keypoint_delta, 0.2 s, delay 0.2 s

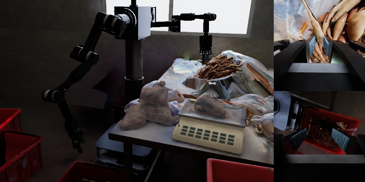R -313 769 1179, 21 96 19, 5 19 -98, 68. L 562 443 1939, 5 99 -13, 93 0 37, 22. Base. Camera 641, 0 34 94, 100 0 0

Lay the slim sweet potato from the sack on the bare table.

R500500500500499504500501495 L387539468484503521496502519 B500500500
